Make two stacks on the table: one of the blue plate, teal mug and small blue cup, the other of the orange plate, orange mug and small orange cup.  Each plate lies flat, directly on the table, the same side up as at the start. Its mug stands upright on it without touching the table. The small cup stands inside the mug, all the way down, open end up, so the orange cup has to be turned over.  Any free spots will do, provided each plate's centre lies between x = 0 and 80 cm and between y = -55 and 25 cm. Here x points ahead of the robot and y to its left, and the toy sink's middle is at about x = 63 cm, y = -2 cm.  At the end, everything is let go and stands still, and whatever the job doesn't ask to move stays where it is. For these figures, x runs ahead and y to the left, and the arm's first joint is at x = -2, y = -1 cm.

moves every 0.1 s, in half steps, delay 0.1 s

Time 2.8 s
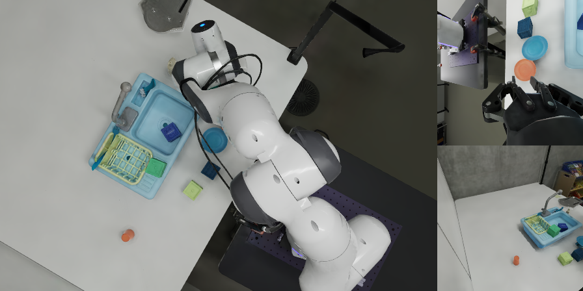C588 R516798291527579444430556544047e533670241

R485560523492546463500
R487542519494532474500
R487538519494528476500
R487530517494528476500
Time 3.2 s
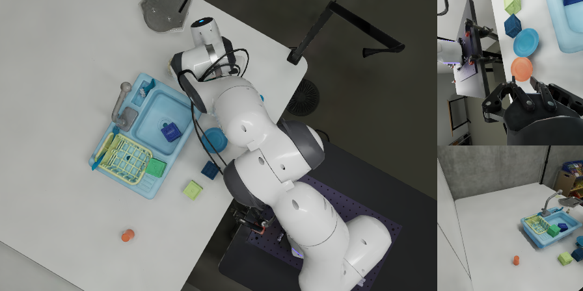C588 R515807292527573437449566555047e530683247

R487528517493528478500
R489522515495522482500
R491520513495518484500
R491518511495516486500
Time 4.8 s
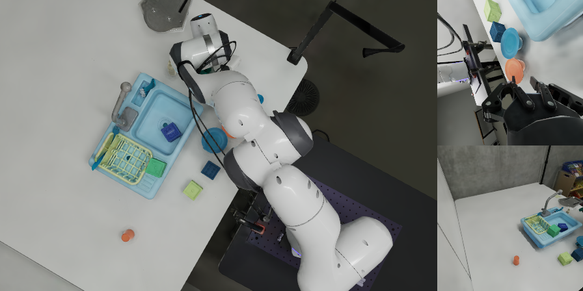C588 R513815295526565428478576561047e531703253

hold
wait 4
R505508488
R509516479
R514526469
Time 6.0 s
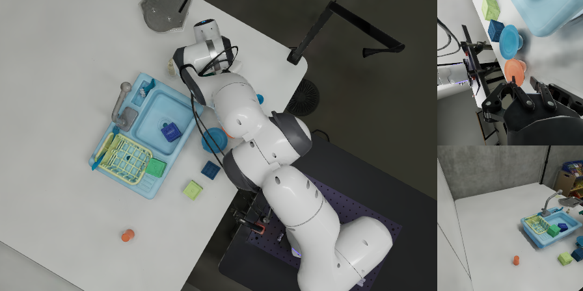C588 R515820291526563427480578560047e530703253

R503508482
R503500488
R500496492
R500496492502496504480
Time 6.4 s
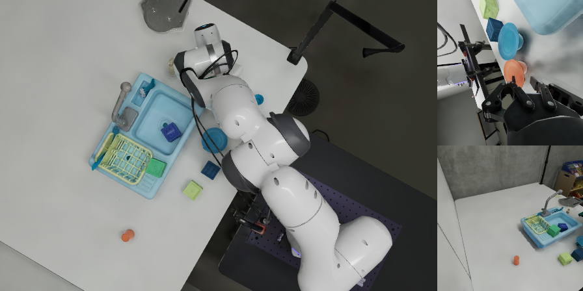C588 R516822289527563427480578560047e529703252

R500496492502496504480
R503496490502496504482
R507496486500498502492
R509498487
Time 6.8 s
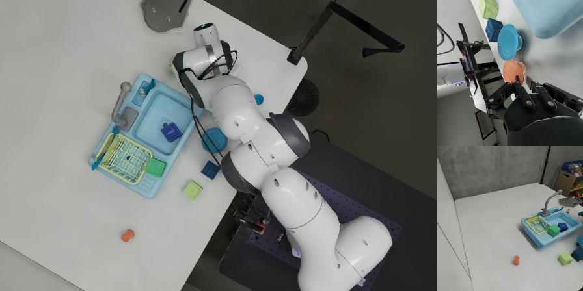C588 R515822290526565428478576561027e529702252

R511500489
R508502495
R504502498
R502502502
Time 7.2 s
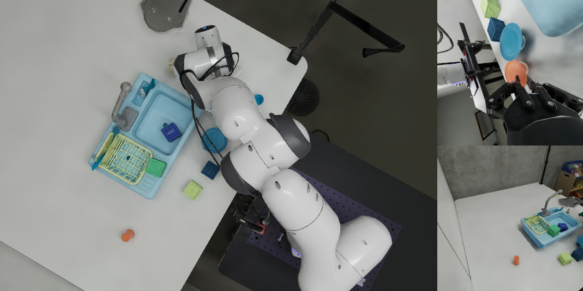C588 R516821288526564428478577560027e529700251

R500500504
R500500504
R500496504500500500493
R500490504500500500493
R500482504500500498484
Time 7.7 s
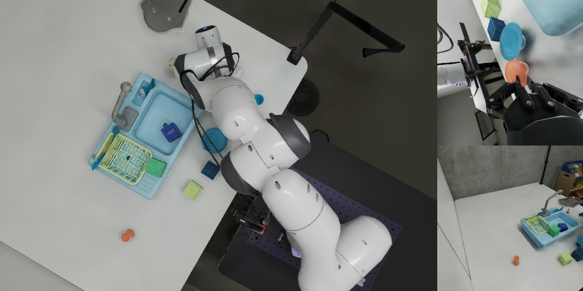C588 R516821288526564428478577560023e529700251

R502474504500500498491
R510464507500500498482
R516454507498500498490
R522440505498500498491
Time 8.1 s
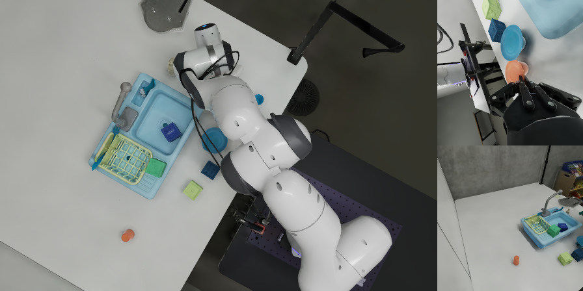C588 R515819289526565429477576561006e529698251

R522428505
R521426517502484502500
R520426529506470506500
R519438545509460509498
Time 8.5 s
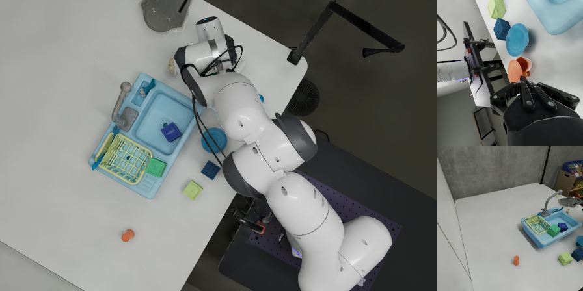C588 R517810292527567431474574562003e530692250

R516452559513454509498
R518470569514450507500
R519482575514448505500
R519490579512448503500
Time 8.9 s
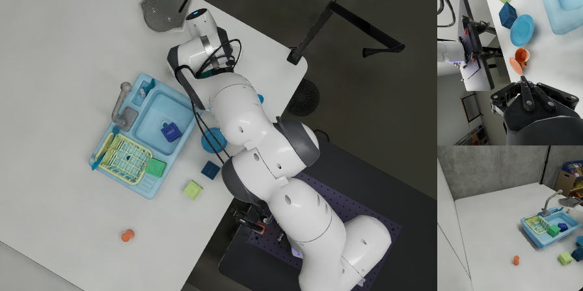C588 R519803301537573442456568558000e529687248

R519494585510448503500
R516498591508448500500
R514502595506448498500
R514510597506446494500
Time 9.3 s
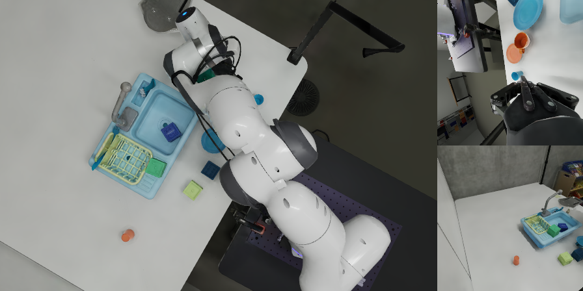C588 R521801312548577457440564548000e528686246

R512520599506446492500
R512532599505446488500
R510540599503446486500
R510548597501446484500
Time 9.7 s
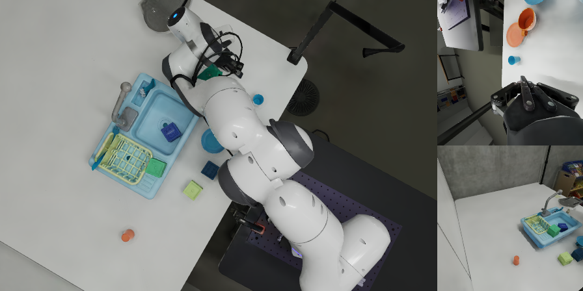C588 R523802324557577473430563532000e527690247

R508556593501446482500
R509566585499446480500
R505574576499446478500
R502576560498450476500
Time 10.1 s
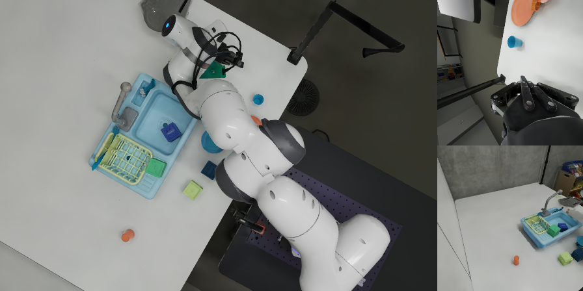C588 R525808335567574489427568513000e525698248

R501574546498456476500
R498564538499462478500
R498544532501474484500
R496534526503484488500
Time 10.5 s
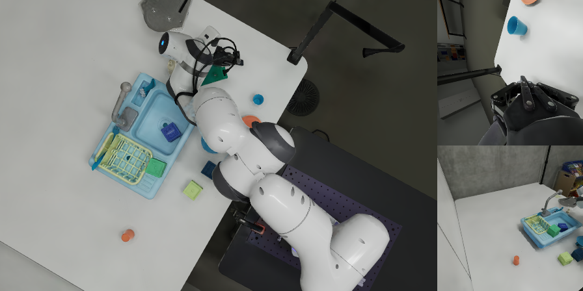C588 R526818339574567502433574497000e522708247

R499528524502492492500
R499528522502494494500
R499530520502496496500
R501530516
